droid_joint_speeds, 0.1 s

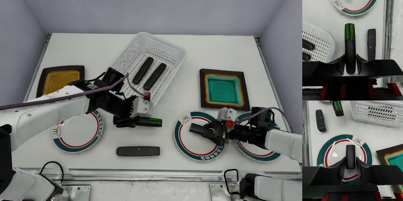R joints -13 80 18 -6 -67 -69, 222 -212 43, 35 86 -38, 93 -36 3, 33. L joints -32 95 59 -32 36 57, 252 57 83, -6 -65 -75, -100 10 -1, 36. Camera 1 5 707, 47 -1 -88, -2 -100 1

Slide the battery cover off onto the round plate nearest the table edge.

[0.00, 0.12, -0.02, 0.14, -0.01, 0.00, 1.00, 0.00, 0.00, 0.00, 0.00, 0.00, 0.00, 1.00]
